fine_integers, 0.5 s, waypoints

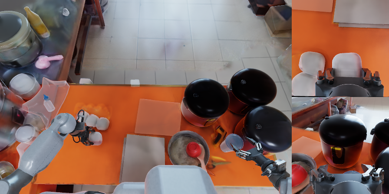R 300 -448 253, 76 31 -57, 38 -92 1, 89. L 341 350 103, 0 -29 -96, -100 0 0, 67. Camera 66 32 1225, 45 1 -89, 1 -100 0
29971,-44753,25261,-25849,-5180,-13602,8940,34131,35024,10296,20620,-20637,3076,6725

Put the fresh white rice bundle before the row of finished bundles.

29971,-44753,25261,-25849,-5180,-13602,8940,38137,41954,6294,20882,-20306,3115,5468
